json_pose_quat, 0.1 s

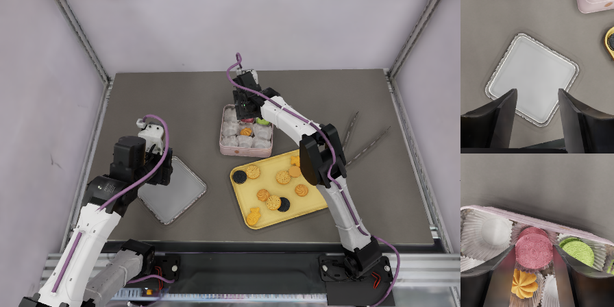R 525 -6 54, 63 11 -77, 17 -99 0, 43. L 238 241 197, 73 -19 -66, -25 -97 0, 50. Camera -159 13 965, 49 4 -87, 1 -100 -4
{"right": {"position": [0.525, -0.006, 0.054], "rotation": [0.029, -0.937, -0.082, -0.338], "gripper": 0.043}, "left": {"position": [0.238, 0.241, 0.197], "rotation": [0.051, 0.903, -0.115, 0.411], "gripper": 0.050}}

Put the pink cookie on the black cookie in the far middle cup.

{"right": {"position": [0.525, -0.005, 0.057], "rotation": [0.030, -0.936, -0.082, -0.340], "gripper": 0.000}, "left": {"rotation": [0.051, 0.903, -0.115, 0.410]}}
